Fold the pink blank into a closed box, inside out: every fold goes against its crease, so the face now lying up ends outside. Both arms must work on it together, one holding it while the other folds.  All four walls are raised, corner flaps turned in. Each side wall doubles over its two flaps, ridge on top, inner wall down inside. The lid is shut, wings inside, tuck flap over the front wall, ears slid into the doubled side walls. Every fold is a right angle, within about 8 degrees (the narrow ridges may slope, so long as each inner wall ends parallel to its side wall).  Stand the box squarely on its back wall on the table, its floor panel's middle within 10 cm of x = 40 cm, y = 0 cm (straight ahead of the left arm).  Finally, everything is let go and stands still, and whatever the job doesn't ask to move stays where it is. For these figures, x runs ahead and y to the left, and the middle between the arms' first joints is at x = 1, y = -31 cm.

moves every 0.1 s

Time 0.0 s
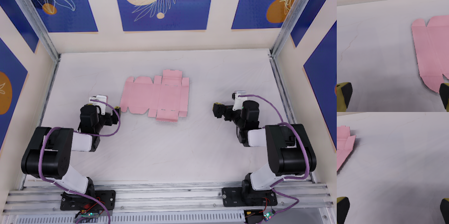C560 R561726392476545586597519517095 L427726390506544590599506491095

R499499495496500501460 L511497497500507504460
R498497489493500502460 L522494494499513509460
R498495485490499502460 L531492491499519513460
R497490484490499503477 L537488489499523515477
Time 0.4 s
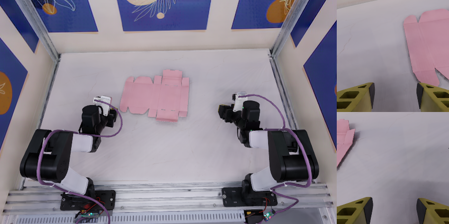C560 R561726389477550583597520515041 L431725389511546588597514481041

R496491484489499504487 L539487489499525515487
R495492484488499505500 L539488490499525515500
R495492484487499505500 L540488491499525515500
R494492483487499505500 L540488491499525515500
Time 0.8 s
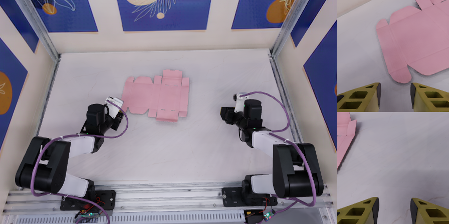C560 R560725384475559577596524513034 L442723385523550583587527459034

R493492482487498505500 L539489490499525516500
R494492481487498505500 L539489489499525516500
R494492481487499505500 L539491489499525516500
R494490481487499505500 L539492488499525515500
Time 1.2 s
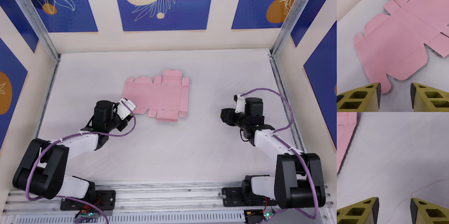C560 R559724379473567569595528510034 L453722383534556576570539440034

R493490481487499505500 L538494487499525515500
R494489481487499506500 L538495487498525515500
R493490480487498506500 L538498487498525515500
R493490479487498506500 L538501486497525515500
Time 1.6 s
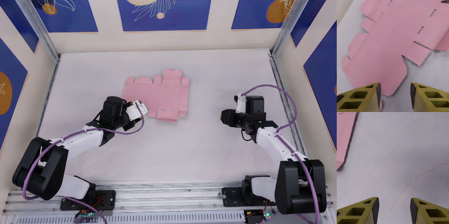C560 R558722374470574560594532507034 L465719380542561567548548427034

R493489478487499505500 L537508485496525516500
R494488478487499505500 L536511483495525517500
R494488479488499505500 L533510484496524516500
R494489481489499505500 L529508486496521514500
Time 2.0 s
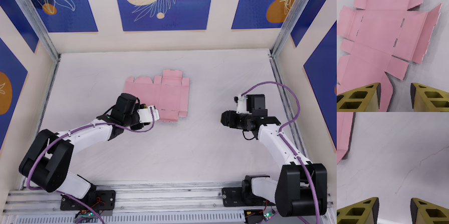C560 R557721369468580551594535504034 L476721377546569556522552418034

R495490483491499505500 L524507487496518511500
R496490487494500504500 L516505490497513508500
R496489490495500504500 L513505490497511507500
R497488492496500504500 L513504491497510506500
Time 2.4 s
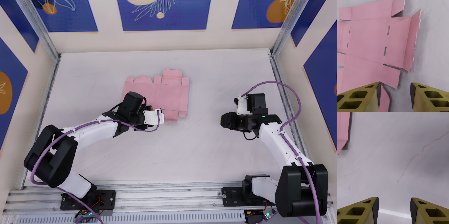C560 R557721365467583545593537502034 L480723375546574550507553415034

R497487493497500504500 L514503492497510505500
R497488493497500504500 L514503493497509505500
R498489493497500504500 L513503493497508505500
R498488494497500503500 L513503493497508505500
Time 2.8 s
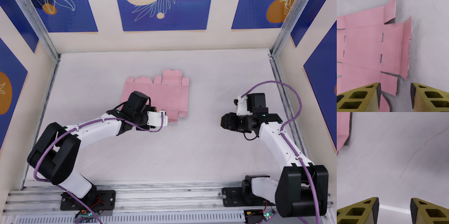C560 R556721364465584542593538501034 L484723374546576546498553415034

R498487495497500503500 L512503493497508504500
R498488496498500503500 L508502494497506503500
R498490496499500503500 L506502495497504502500
R498491496499500503500 L505501495497503502500
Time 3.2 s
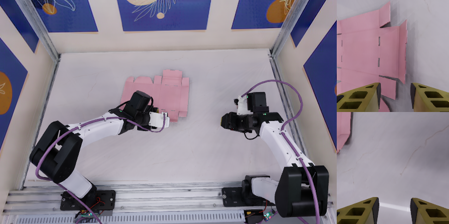C560 R556720363465585540592538500034 L485724374546577544494552415034

R498491497 L505501496497503501500
R498491498 L505500496497502501500
R498491498 L505501496497502501500
R499491499 L504501496498502500500
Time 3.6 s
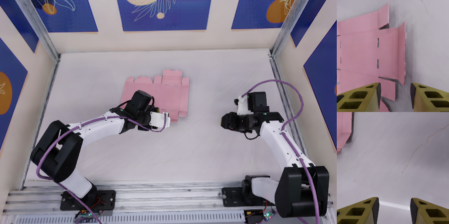C560 R556719363464584540592539500034 L486723373545578543492551415034

R499493500 L503501497
R500496500 L501501498
hold
hold
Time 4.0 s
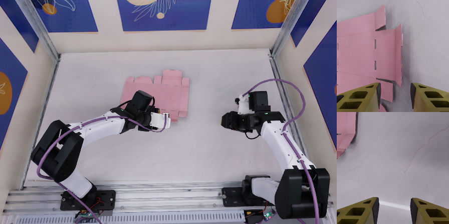C560 R556717362463584540591541500034 L486724373546579541492550414034

hold
hold
hold
L507508504
L513517507500501500500
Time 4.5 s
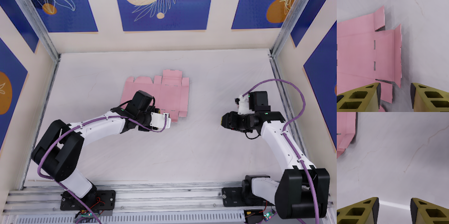C560 R556717362463584540591541500034 L487726373546580540491549413034

L513516506
L515512509
L516505512505500497500
L518504514505500496500
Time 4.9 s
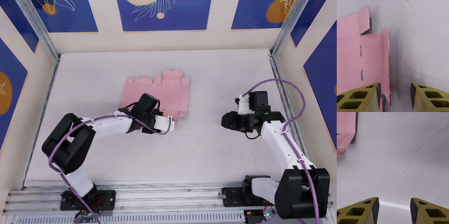C560 R556717362463584540591541500034 L490732373545582536487546412034

L514504513505499496500
L512502513504499497500
L510500513505498497500
L510500513504498497500
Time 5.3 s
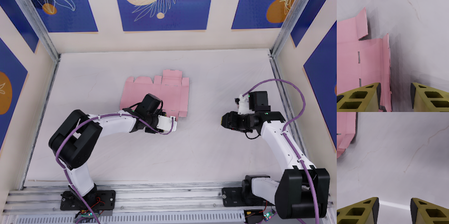C560 R556717362463584540591541500034 L492735374545581536487546412034

L509501511504498497500
L509502511504498497500
L509502511504498497500
L508500511504498497500
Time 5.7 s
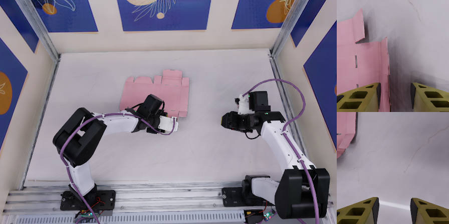C560 R556717362463584540591541500034 L494737375545581536486547413034

L506497510504498497500
L505495509504498497500
L505495508504498497500
L504495508504497497500
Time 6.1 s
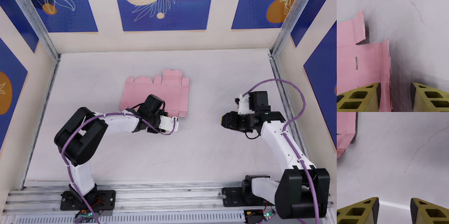C560 R556717362463584540591541500034 L494738376546581537487547413034

L504495508503497497500
L503496506503498498500
L501499504
L500500503
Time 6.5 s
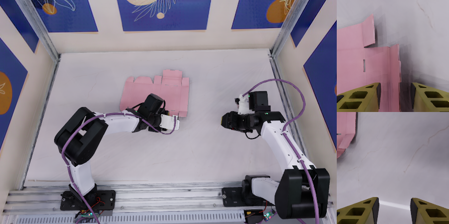C560 R556717362463584540591541500034 L496736377548579539489550414034

L499501501
L498502500
L498501499
L498501499
